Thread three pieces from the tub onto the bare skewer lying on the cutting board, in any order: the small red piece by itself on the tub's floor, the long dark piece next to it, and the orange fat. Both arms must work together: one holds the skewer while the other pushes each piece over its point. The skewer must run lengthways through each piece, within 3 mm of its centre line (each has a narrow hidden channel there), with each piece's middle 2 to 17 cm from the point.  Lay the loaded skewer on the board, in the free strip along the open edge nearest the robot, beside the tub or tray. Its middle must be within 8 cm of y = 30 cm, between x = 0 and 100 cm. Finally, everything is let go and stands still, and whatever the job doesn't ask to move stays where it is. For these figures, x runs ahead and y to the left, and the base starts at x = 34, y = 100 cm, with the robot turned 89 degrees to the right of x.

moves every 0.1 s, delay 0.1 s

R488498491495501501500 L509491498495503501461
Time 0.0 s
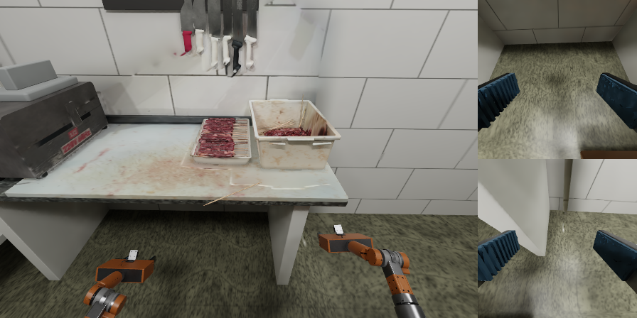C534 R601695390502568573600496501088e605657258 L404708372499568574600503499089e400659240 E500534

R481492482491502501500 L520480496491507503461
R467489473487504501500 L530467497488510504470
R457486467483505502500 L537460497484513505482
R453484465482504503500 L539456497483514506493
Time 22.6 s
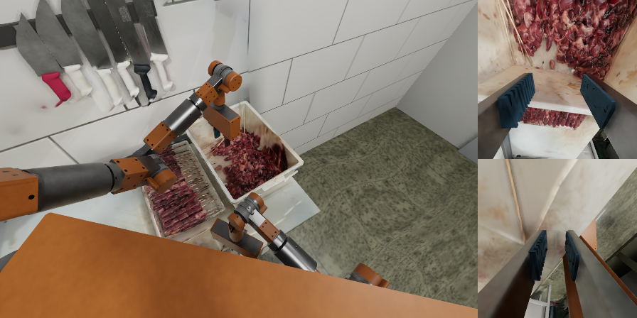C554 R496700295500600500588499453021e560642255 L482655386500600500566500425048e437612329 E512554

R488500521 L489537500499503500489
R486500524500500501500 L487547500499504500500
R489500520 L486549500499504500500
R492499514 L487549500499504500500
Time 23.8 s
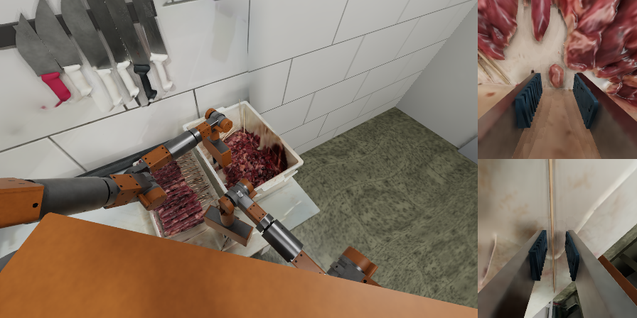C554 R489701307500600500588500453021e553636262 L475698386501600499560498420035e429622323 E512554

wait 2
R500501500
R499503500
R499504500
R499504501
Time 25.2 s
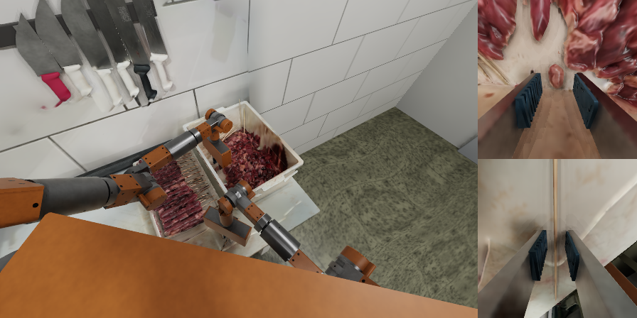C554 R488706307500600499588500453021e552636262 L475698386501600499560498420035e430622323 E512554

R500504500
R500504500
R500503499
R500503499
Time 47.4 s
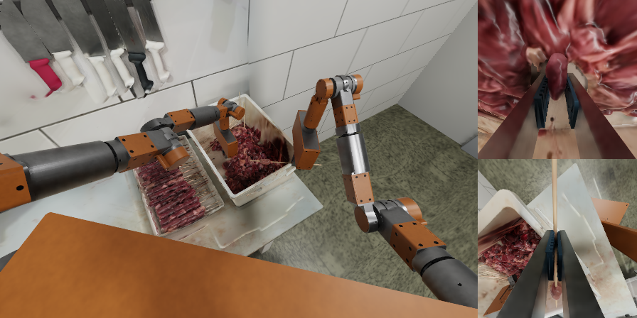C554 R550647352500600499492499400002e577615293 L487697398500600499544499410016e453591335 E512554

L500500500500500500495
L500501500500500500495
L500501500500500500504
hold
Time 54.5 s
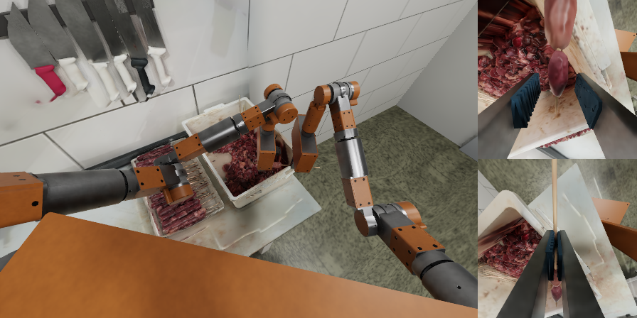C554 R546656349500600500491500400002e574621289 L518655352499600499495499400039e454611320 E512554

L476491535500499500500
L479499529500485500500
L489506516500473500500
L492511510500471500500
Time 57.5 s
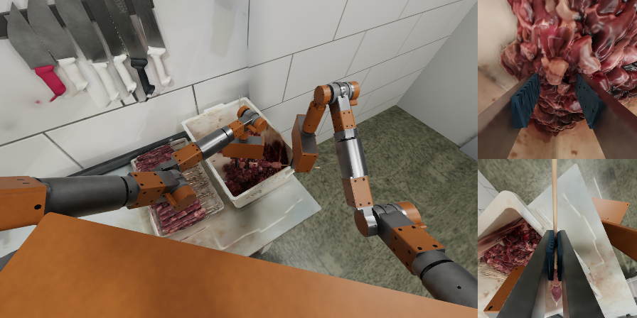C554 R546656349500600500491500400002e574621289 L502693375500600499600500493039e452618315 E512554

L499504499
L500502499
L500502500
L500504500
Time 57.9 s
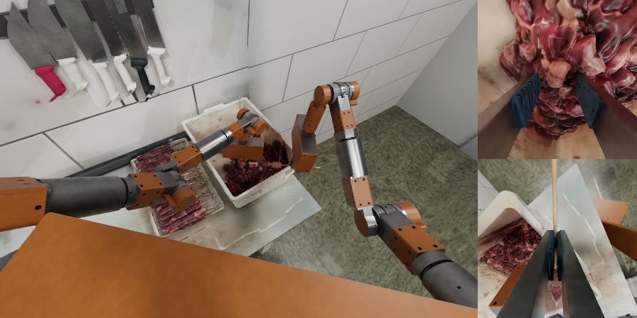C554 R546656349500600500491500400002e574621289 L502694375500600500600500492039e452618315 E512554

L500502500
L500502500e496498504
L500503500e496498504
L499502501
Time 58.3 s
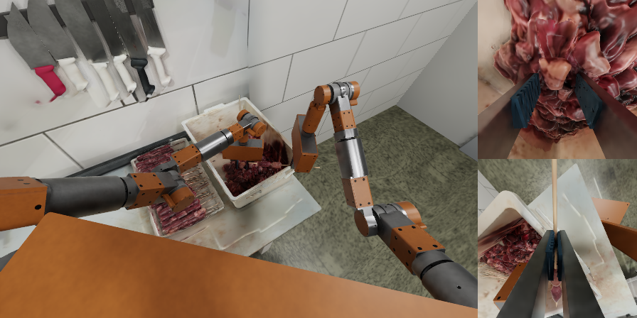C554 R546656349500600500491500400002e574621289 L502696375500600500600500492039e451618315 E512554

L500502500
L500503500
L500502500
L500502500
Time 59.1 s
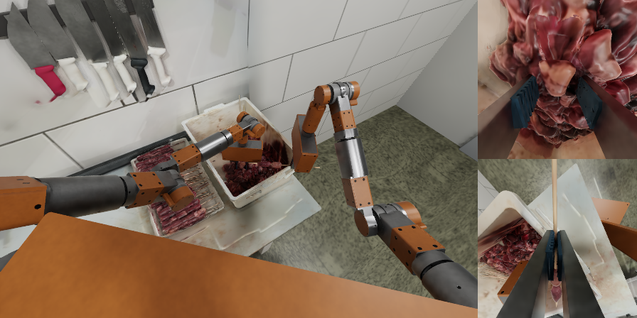C554 R546656349500600500491500400002e574621289 L501698375500600500600500492039e451618316 E512554

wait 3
L500499500500500500494
L500499500500500500494
L500499500500500500488
L500499500500500500488
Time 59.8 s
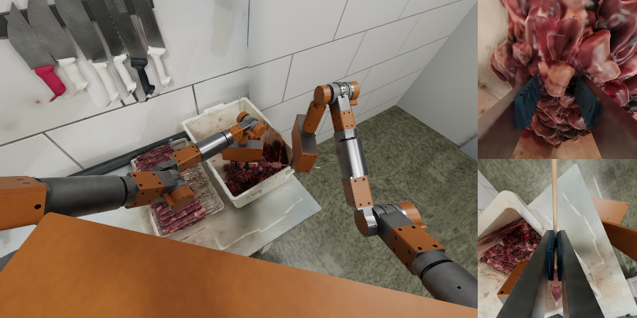C554 R546656349500600500491500400002e574621289 L501698375500600500600500492033e451618316 E512554

L500499500500500500488
L500499500500500500488
L500499500500500500488
L500500500500500500494
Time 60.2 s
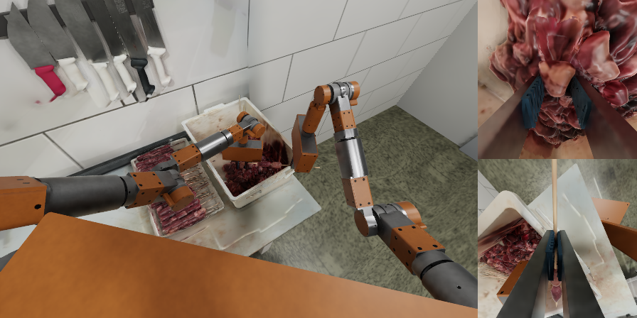C554 R546656349500600500491500400002e574621289 L501698375500600500600500492028e451618316 E512554

L500500500500500500494
L500499500500500500494
L500484500500500500504
L501470500
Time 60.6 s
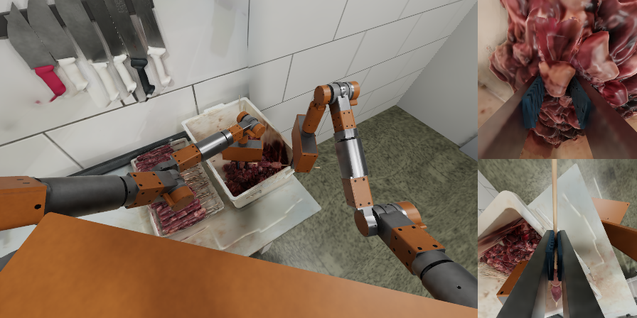C554 R546656349500600500491500400002e574621289 L501697375500600500600500492028e451618316 E512554

L502454501
L501442501
L498447495501506500500
L495457489501511500500
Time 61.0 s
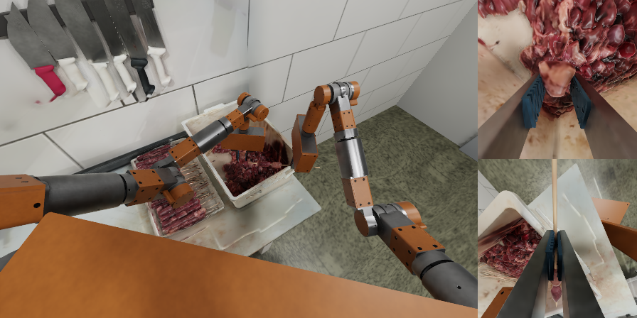C554 R546656349500600500491500400002e574621289 L501676375500600500600500490028e450617317 E512554

L495473489500521499500
L496486490500529499500
L495490490501530499500
L494491490501530499500
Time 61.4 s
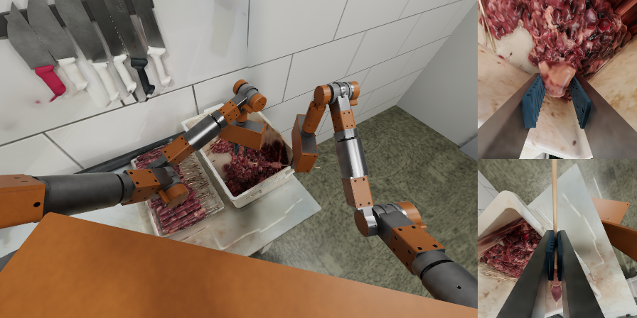C554 R546656349500600500491500400002e574621289 L500665370501600501590499457028e446618318 E512554

L493492488501530500500
L493492487501531500500
L492493486500531500500
L492493486501530500500
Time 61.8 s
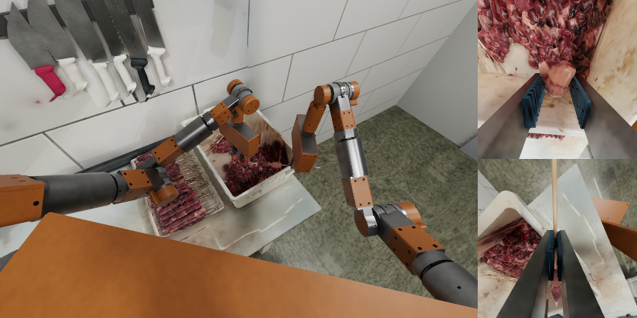C554 R546656349500600500491500400002e574621289 L497661364503600501560499420028e439620320 E512554

L493493486501530499500
L492493486500531499500
L493493487501531500500
L495493487501530500500
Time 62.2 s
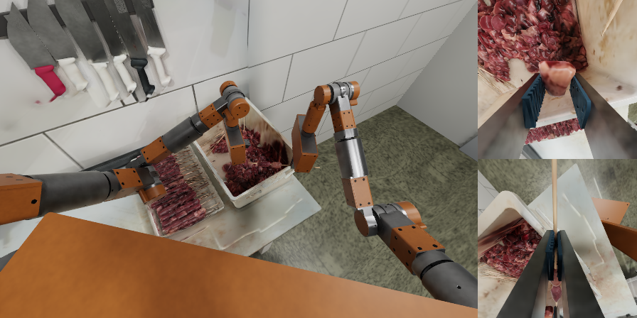C554 R546656349500600500491500400002e574621289 L494659358504600500516499401028e432621323 E512554

L503496491500518500500
L510499496500506500500
L511500497
L508500499
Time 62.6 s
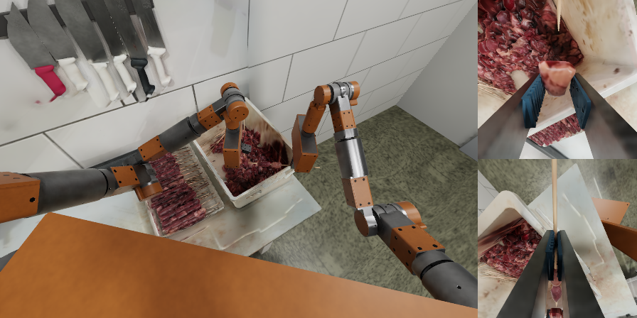C554 R546656349500600500491500400002e574621289 L496658354504600499493499400028e431620324 E512554

L504500500
hold
hold
hold
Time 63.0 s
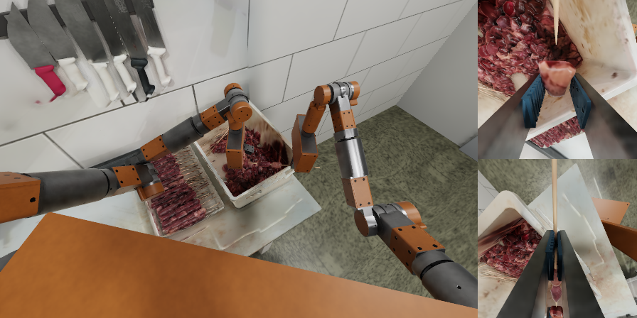C554 R546656349500600500491500400002e574621289 L497658354504600499492499400028e432619324 E512554

L502499500
L504500500
L504500500
L503500500
L504500500
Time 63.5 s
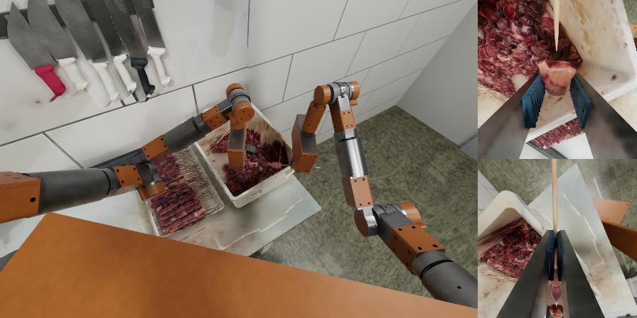C554 R546656349500600500491500400002e574621289 L499658354504600499492499400028e433619324 E512554

L503500500
L503500500
L504499500
L503499500
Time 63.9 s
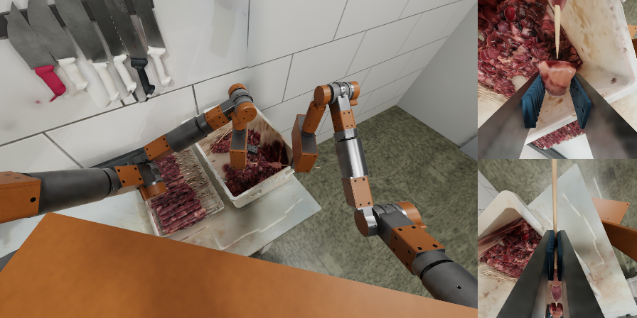C554 R546656349500600500491500400002e574621289 L500658354504600499492499400028e434619324 E512554

L503500500
L504500500
L503499500
L502499500
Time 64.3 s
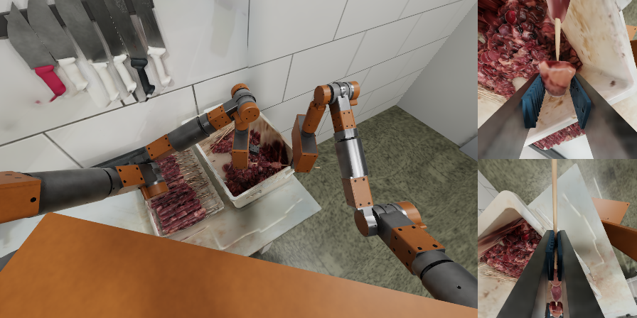C554 R546656349500600500491500400002e574621289 L502658354504600499492499400028e436618324 E512554

L503500500
L503500500
L503499500
L504499500
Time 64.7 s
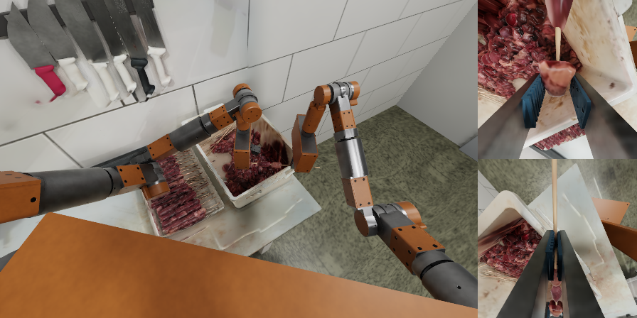C554 R546656349500600500491500400002e574621289 L503658354504600499492499400028e437618324 E512554

L503500500e505502496
Le503503496
hold
hold
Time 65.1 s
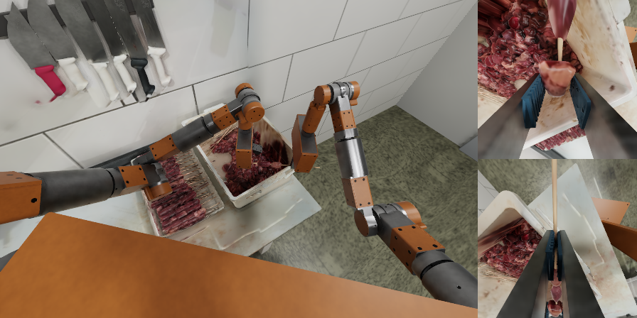C554 R546656349500600500491500400002e574621289 L504657354504600499492500400028e438618323 E512554

hold
L504499499
L509499499
L516499499
L520500498
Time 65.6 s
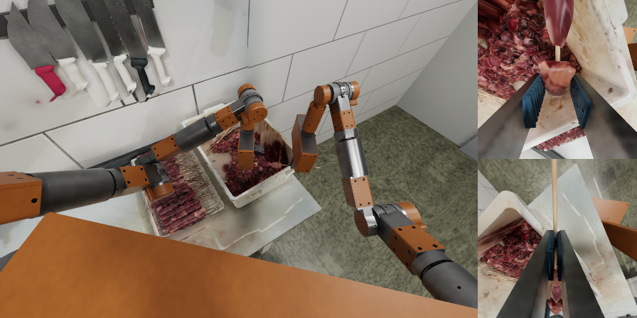C554 R546656349500600500491500400002e574621289 L506658353504600498492499400028e440617323 E512554

L517499498
L515499498
L511499499
L507499499
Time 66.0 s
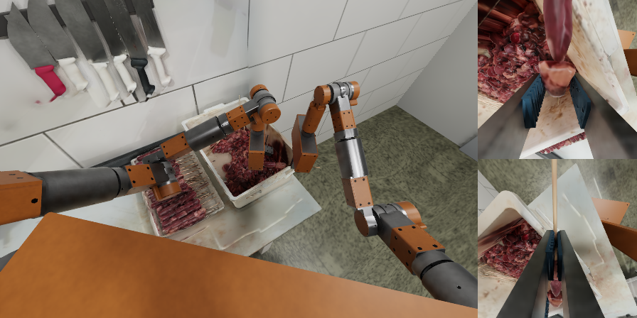C554 R546656349500600500491500400002e574621289 L513658353504600498492499400028e446614322 E512554

L504499500
hold
hold
hold
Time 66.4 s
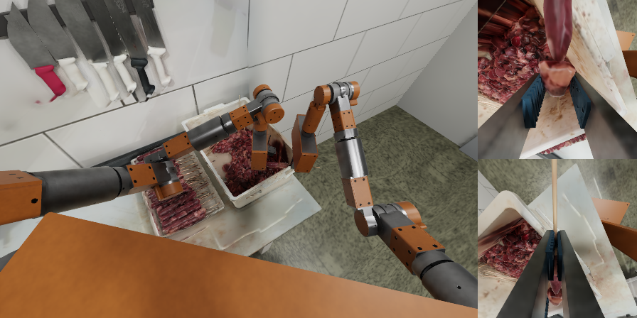C554 R546656349500600500491500400002e574621289 L515658353504600499492499400028e447614322 E512554

hold
L500500500500500500514
L500500500500500500512
L500500500500500500506
hold
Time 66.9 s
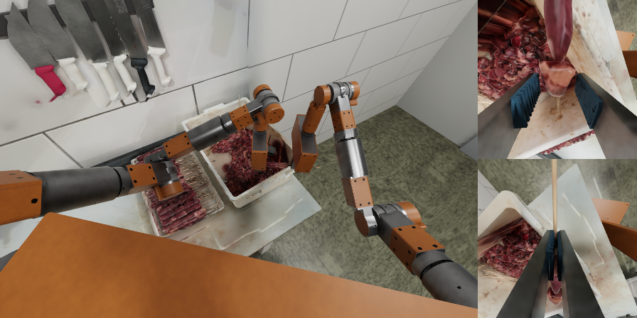C554 R546656349500600500491500400002e574621289 L515658353504600499492499400039e447613322 E512554

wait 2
L500488500
L499478500
L479475500
L458476499
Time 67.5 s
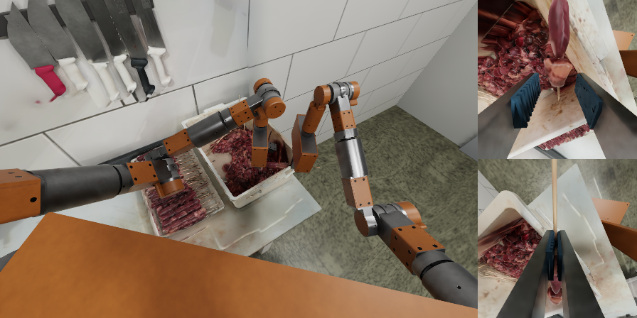C554 R546656349500600500491500400002e574621288 L513652352504600499492499400039e446612323 E512554

R496499487500497500498 L446482499
R491498474500494500498 L440489499
R486498461500490500498 L447491499
R483498450501488500498 L454493500
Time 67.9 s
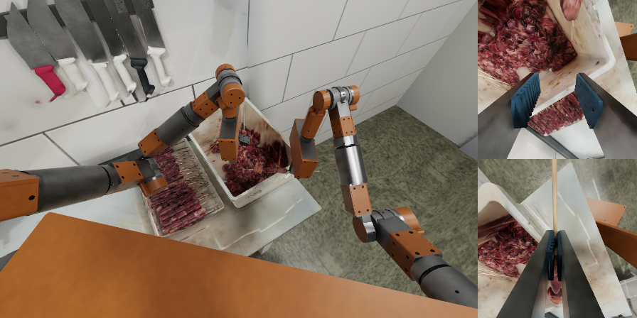C554 R544655341500600499498499400002e573625285 L490644352504600499492500400039e432617326 E512554

R482498447501488500498 L467495499
R482499446500488500498 L479496499
R484512453500489500498 L490498500
R485526459500490500498 L497499501
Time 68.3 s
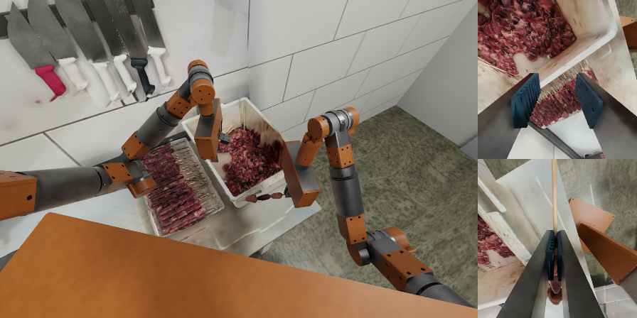C554 R536655319500600500516500401002e571634274 L478642352504600500492500400039e424620326 E512554

R491542476500494500498 L500500500
R497554493
R501558496
R501558497
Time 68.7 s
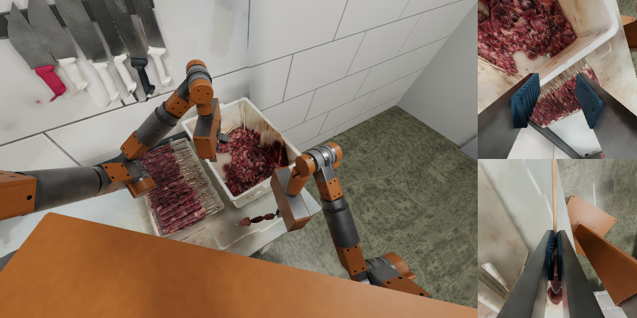C554 R532674311499600501524501403002e573643261 L478642352504600499492500400039e423620326 E512554

R500555499e502512474
R500553499e500509478
R500537498
R501521498
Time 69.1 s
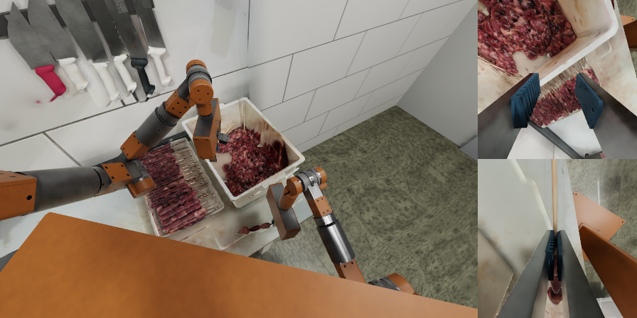C554 R532697311499600501524501403002e574648251 L478642352504600499492500400039e423620326 E512554

R500514499
R500512499
R500509499
R501506499
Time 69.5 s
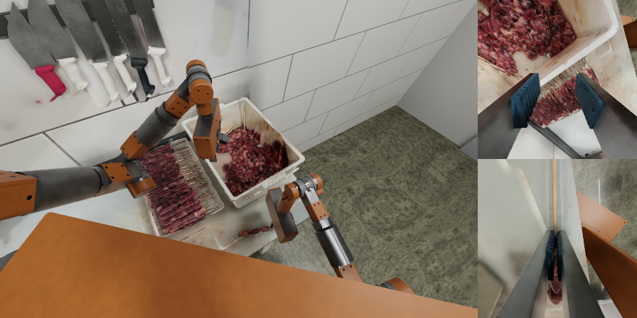C554 R532703311499600501524501403002e575649248 L478642352504600499492500400039e423620326 E512554

R501503500
hold
hold
hold
